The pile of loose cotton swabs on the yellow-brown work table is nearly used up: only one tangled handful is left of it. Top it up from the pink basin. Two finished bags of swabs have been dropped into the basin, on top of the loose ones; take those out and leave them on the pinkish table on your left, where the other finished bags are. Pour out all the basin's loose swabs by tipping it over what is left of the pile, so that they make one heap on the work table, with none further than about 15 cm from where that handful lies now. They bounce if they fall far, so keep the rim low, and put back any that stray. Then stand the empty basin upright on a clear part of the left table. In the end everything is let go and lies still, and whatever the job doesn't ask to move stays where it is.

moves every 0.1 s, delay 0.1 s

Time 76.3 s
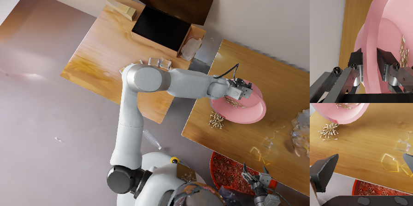C576 R627782242510559580599505484098e562733112 L622755338572566520472555422022e485662316

L502495501
L501497501
L500498501
hold
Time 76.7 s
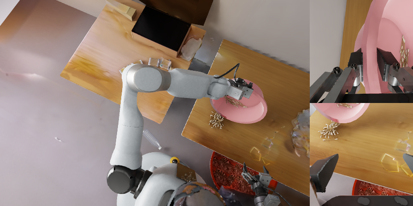C576 R627782242510559580599505484098e562733112 L622754338573566521472556422022e485662316

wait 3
L498498494502502498490
L496496489504504497490
L492497480507506496490
L489496475509507495490
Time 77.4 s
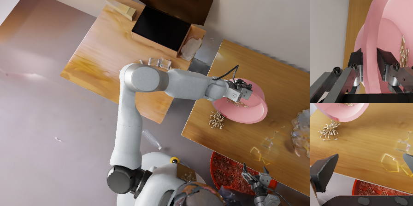C576 R627782242510559580599505484098e562733112 L621751334578559522471564429022e481662316

L487498472507508495490e480505504
L488498474506508495490e481507504
L489499478505506495490
L489500480505506496490
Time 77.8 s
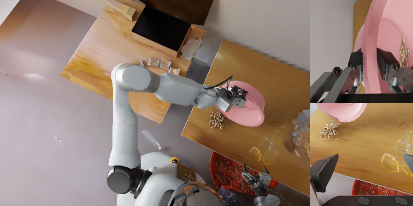C576 R627782242510559580599505484098e562733112 L617749325584550519470574439022e474662317

L488502483505505496490
L488501484504505496490
L488502484504505496490
L487502486504505496490
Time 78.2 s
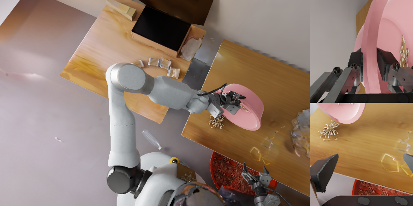C576 R627782242510559580599505484098e562733112 L613747320588543517471579446022e470663317

L487503486504505496490
L486504486504504495490
L486504486504505495490
L485505486503505496490
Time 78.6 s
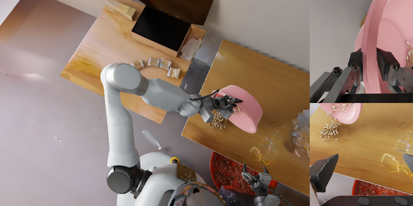C576 R627782242510559580599505484098e562733112 L607747314593534512474586455022e465665317

L485504489503504496490
L485504489504505495490
L484505489504505495490e485513502
L483506490503504495490e485514502
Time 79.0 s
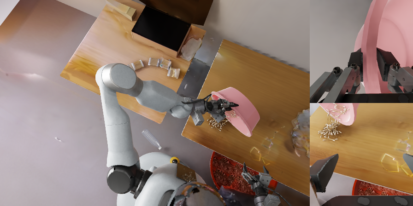C576 R627782242510559580599505484098e562733112 L602747310596527508478590462022e461668318

L483505490503505494490
L483505490503505494490
L483506493503504495490
L485506494503504496490
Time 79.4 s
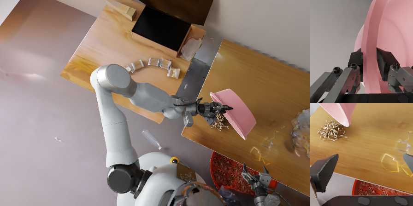C576 R627782242510559580599505484098e562733112 L596747306598518502484594469022e456672318

L487505495502503496490
L492503498
L494504499500501499490
L494502497501502498490
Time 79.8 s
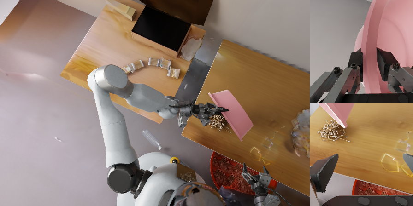C576 R627782242510559580599505484098e562733112 L592748304599514499487595472022e453674318

L493503498501502498490
L494503499501501498490
L494503499501501498490
L493503499501501499490
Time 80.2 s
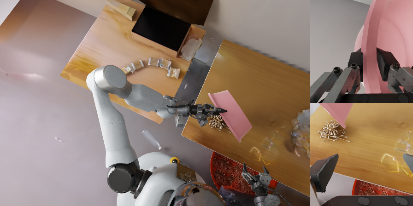C576 R627782242510559580599505484098e562733112 L590748303599510496489596474022e452676318

L494503499501501499490
L497502499
L499502500
hold
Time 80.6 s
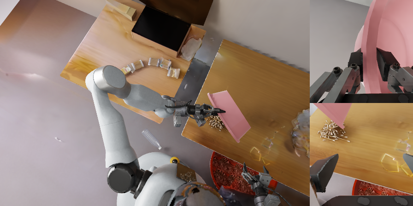C576 R627782242510559580599505484098e562733112 L589748303599509495490596475022e451676318

hold
hold
hold
hold
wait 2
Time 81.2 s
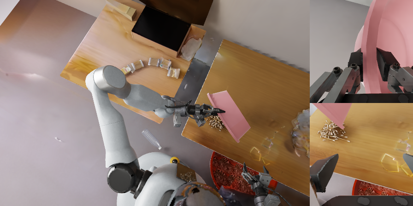C576 R627782242510559580599505484098e562733112 L589749303599509495490596475022e451676318

hold
hold
hold
hold
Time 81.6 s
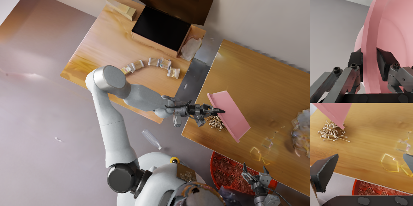C576 R627782242510559580599505484098e562733112 L589749303599509495490596475022e451676318

hold
L496495503498498502490
L491490506497496504490
L482485509495493507490
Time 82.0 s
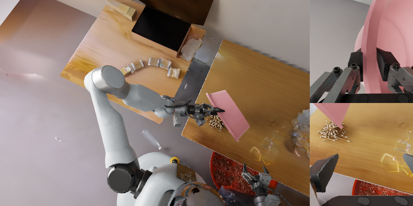C576 R627782242510559580599505484098e562733112 L587747305599512499488595472022e447673316

L476484512493491510490
L473486513492490511490
L472489513491489511490
L471493513491489511490
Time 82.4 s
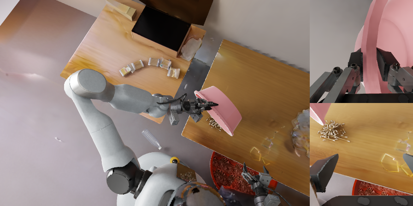C576 R627782242510559580599505484098e562733112 L574744314594532514477587456022e431664305

L472493513491489511490e462492472
L472496515490489510490e465497473
L472497515490489508490
L471503516489489509490
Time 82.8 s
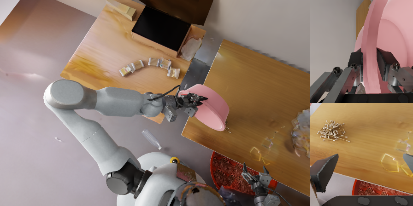C576 R627782242510559580599505484098e562733112 L561744321584548523474574438022e419661296

L472506516488489508490
L472507517488489507490
L471509518488489508490
L472510519489489508490
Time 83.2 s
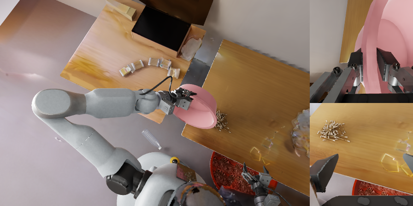C576 R627782242510559580599505484098e562733112 L550748327575561525477560423022e413661290

L472510519489488507490e489507492
L472511519487488506490e488510493
L473510518487489505490
L473510520488489504490
